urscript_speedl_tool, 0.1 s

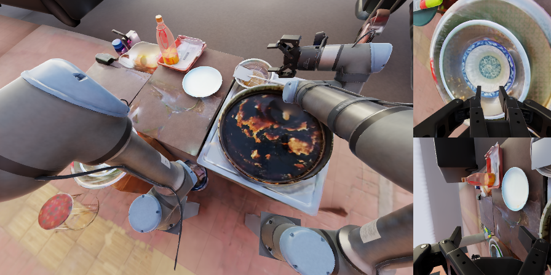R 199 428 523, -82 30 49, 24 95 -20, 88. L -542 624 269, -44 90 -6, 89 44 13, 30. Camera 759, -9 91 41, 100 10 0

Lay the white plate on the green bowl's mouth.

speedl(in_tool([0.000, 0.000, 0.000, 0.00, 0.00, 0.00]), a=5) # right
rq_move(0) # right
speedl(in_tool([0.000, 0.003, 0.005, 0.00, 0.00, 0.00]), a=5) # left
rq_move(169) # left
